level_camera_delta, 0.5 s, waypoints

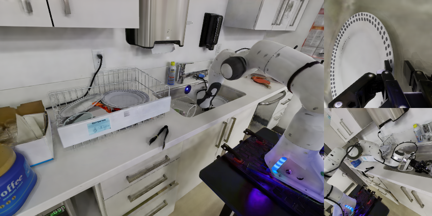R 457 640 1145, 72 58 36, -29 74 -61, 26. Camera 532, 3 51 86, 100 -7 0

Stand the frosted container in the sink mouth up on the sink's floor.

R454373473497490499499
